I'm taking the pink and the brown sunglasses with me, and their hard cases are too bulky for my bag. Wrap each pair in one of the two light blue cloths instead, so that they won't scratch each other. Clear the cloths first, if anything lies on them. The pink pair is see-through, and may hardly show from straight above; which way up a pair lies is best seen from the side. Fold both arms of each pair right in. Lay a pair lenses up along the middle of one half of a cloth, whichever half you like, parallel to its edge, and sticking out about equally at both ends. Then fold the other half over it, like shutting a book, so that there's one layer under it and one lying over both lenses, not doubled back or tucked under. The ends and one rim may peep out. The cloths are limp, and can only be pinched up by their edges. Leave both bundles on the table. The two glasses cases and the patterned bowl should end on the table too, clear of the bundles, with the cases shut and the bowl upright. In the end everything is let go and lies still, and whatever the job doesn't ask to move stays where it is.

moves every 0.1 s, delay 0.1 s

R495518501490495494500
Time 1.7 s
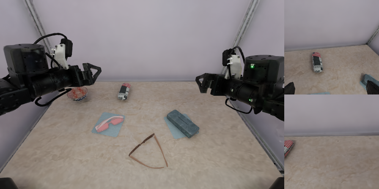C540 R564575357478533592597516518096 L453566359543526586589475463095

R491536502479491488500
R487551502470486482500
R486553501466484480500
R486556497465482479500
R486554494464481479500
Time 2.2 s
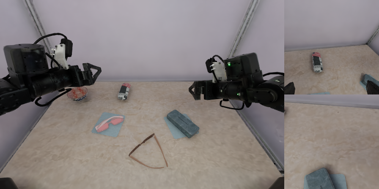C540 R561590359477560576597507524096 L453566359543526586589475463095

R487555493464480479500
R489556492463480479500
R490556491463480479500
R492554490463481479500
R493549489465482481500
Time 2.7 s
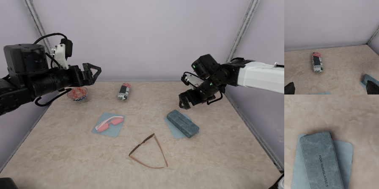C540 R555612361485591538590497542096 L453566359543526586589475463095

R495544486467483482500
R498530484473486487500
R499518484479489490500
R500505483487492494500
R500498486492494497500
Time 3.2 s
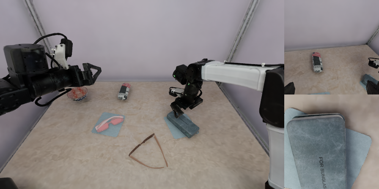C540 R553628362500600506583497555096 L453566359543526586589475463095

R500496488494496499500
R500496492496497500500
R499495494496497500500
R499496495497497500500
R499496495497498500500
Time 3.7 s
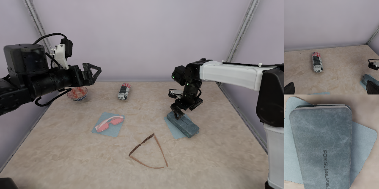C540 R553628360502600502582498558096 L453566359543526586589475463095

R500500496
R500501496
R499501499
hold
hold
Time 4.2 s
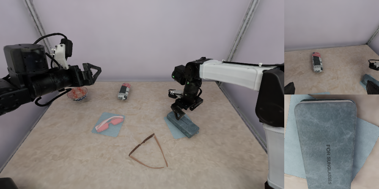C540 R553627358502600499581499559096 L453566359543526586589475463095

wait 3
R503509499501498500500
R506519496501495500500
R506532496501495500500
R505538497501497500500
R502534503503499502500
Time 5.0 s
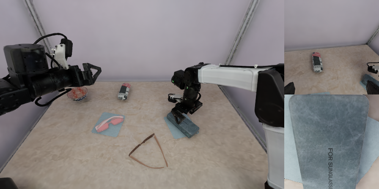C540 R554634356503600497579500562096 L453566359543526586589475463095

R500533506504500502500
R501529505
R501525502
R502517502501500500495
R503510500501500500495
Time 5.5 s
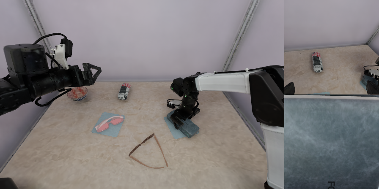C540 R553643357502600499578499563095 L453566359543526586589475463095

R504507499500500500490
R505507498499500500490
R505507497499500499490
R505507496499500499490
R504506496499500499490
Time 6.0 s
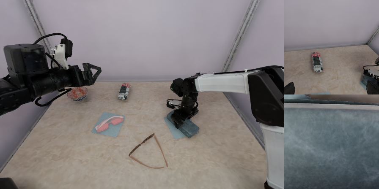C540 R553644358501600500578499563080 L453566359543526586589475463095

R503504498499500499490
R502501501500500500490
R501500501501500500490
R501500501501500500490
R501500501500501500495
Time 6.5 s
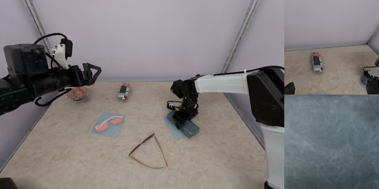C540 R554645356502600499577499563069 L453566359543526586589475463095

R501500501500501500495
R501500501500501500495
R501500501500501500505
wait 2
R501490501
R501479501
R506472503501502500500
R511465507501504500500
R526464514502509501500
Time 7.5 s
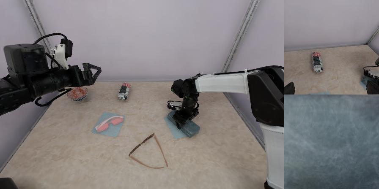C540 R555644356502600498578500563069 L453566359543526586589475463095

R540464519503513501500
R558469525503518501500
R568472528504521501500
R565476528504520501500
R559479527504518501500
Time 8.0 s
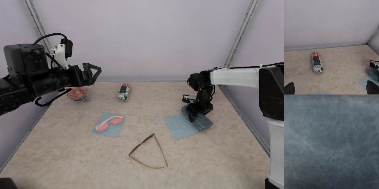C540 R575641364502600496590500544069 L453566359543526586589475463095

R543485522504513501500
R532492518503510501500
R517503510502505500500
R507511508
R500513507
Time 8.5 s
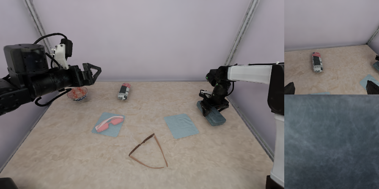C540 R592640370501600497596499527069 L453566359543526586589475463095

R497515504
R498513502
R498509501
R498503502
R498500501
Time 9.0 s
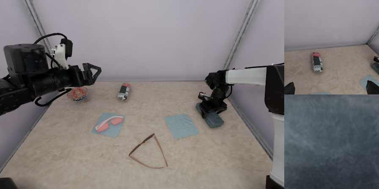C540 R593645371501600498596499526069 L453566359543526586589475463095

R498499501
R498499501
R498499501
R498499501
R498499501
R498499501
R499499501500500500518
R500499501500500500518
R500499501500500500514
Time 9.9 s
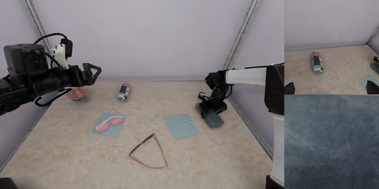C540 R593645371501600499596499526079 L453566359543526586589475463095

R500499500
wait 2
L504517502494505507500
L508533503487510515500
R500481500 L511548505482514522493
R500463501 L512551505480517525493
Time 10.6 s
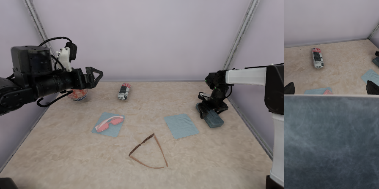C540 R593645371501600499596499527085 L454573360544535583590479461094

R497448500500501501500 L512548503480519525491
R496439497500501503500 L511547500479520525495
R486440488498502509500 L510548500479520526493
R475442481497503515500 L509549499479521526500
R458450475496504526500 L508551498478521526494
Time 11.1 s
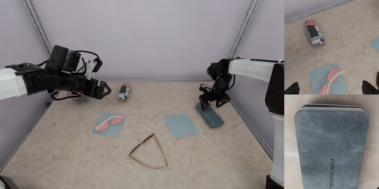C540 R591632374499600499596502527085 L459593363542568560585493447082

R444457471495506534500 L507551497478521526500
R429464468494507543500 L507549496478520526494
R419469465493508548500 L507549494477520526500
R413472464492508552495 L506548493477520526493
R411471469493509554495 L506549491477521527495
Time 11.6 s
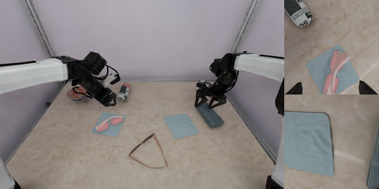C540 R573622364461592493590539519085 L463614366527591530572501431074

R410467475495509556494 L504545489478520526494
R411463478496510557500 L501540488479518525500
R412459480498510558500 L497528487483514520500
R413455483498509559500 L494517486486511516500
R420451488500508557500 L491505485490507511500
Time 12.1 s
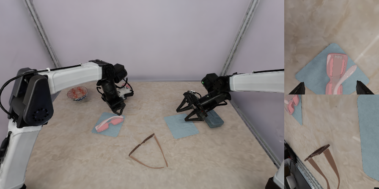C540 R544622351419558493558582501079 L468631368507600505557500418067

R423449488501507557500 L492497487494505507500
R433452484501505551500 L493495488496503504500
R439453478501503548500 L495495490497503503500
R449458474500500541500 L496495491497502503500
R461463473499498535500 L496496491497502503500
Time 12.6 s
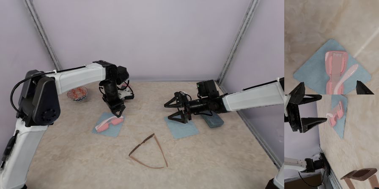C540 R528617353404529503529596498079 L467633367502600500554499416067

R472465473499497529500 L497495493498502502500
R482464476501497524500 L499495496
R490467482503497518500 L501495499
R497472489504498512500 L501496501
R501480494504499508500 L501496502
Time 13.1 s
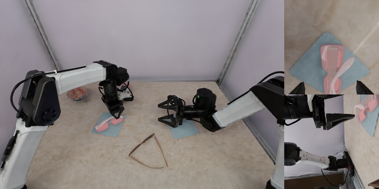C540 R519612348400507503507600495079 L465633364499600497553498415067

R501489494503499505500 L501497502
R502494493502498503500 L501497502
R502497493 L501497502
R501499494 L501497502
R501499496 L501497502
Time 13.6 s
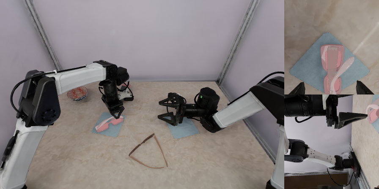C540 R519609347400502502502600497079 L466632364499600497552498415067

R500499498 L501497502
L501497502
L501497501
L501498501
L501498501
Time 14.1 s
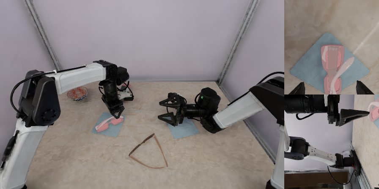C540 R519608347400501501501600498079 L466632364499600497552498415067

hold
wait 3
L499510498
L498520497499501500500
L497530497
L498536497
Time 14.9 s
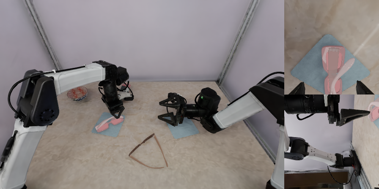C540 R519608347400501501501600498079 L466633364500600499552499415067

L499536499
L499535500
L499531500
L498528498
L497522498
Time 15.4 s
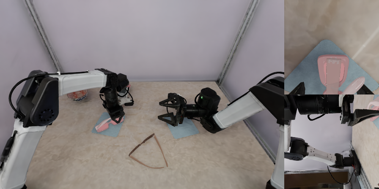C540 R519608347400501501501600497079 L466641364501600500552499415067

L496520496497500503500
L495519495497500503500
L495519494496500503500
L495519493496500503500
L495518493496500503500
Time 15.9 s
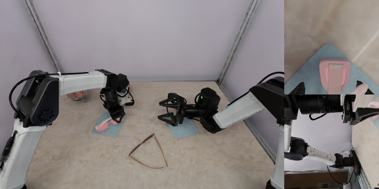C540 R519608347400501501501600498079 L466642365502600501552500415067

L495517493496500503500
L496514495496500502500
L498511497497500502500
L498507498
L499502499
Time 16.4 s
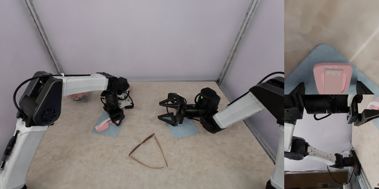C540 R519608347400501501501600498079 L465646364499600498552498415067

hold
hold
L500499501500500500495
L500499501501500500495
L501499501501500500494
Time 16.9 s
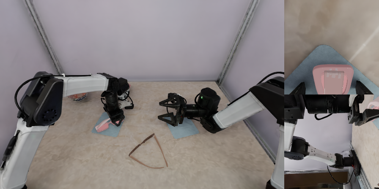C540 R519608347400501501501600498079 L465646364499600498552499415064

L501499501500500500494
L501499500500500500494
L501499500500500499494
L501499500500500500494
L501499500500500500494
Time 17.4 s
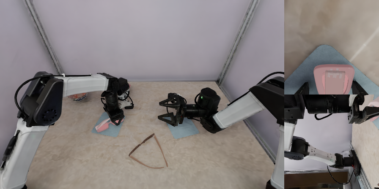C540 R519608347400501501501600498079 L465646364499600498552499415055

L500499501500500500494
L500499501500500500494
L500499500500500500494
L501499500500500500494
L500499500500500500494
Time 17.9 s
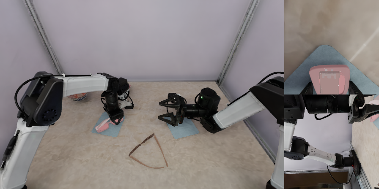C540 R519608347400501501501600498079 L465646364499600498552499415045

L500499500500500500494
L500500500500500500495
L500499500500500500495
L500499500500500500507
hold
hold
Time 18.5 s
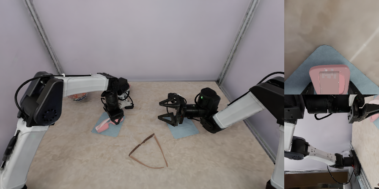C540 R519608346400501501501600498079 L465646364499600498552499415043

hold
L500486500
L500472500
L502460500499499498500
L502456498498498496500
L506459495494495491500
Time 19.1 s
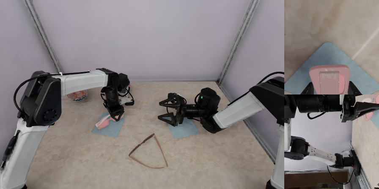C540 R519608346400501501501600498079 L466640366500600499552500415043

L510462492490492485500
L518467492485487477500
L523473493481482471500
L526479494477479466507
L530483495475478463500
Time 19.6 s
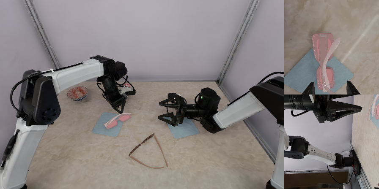C540 R519608346400501501501600498079 L473627365520597491557480420040

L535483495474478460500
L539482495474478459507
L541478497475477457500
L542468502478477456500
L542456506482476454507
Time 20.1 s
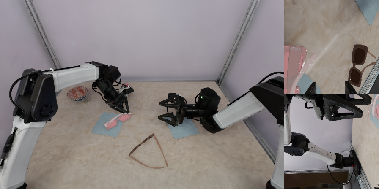C540 R519608346400501501501600498079 L482628361558577473561437452036

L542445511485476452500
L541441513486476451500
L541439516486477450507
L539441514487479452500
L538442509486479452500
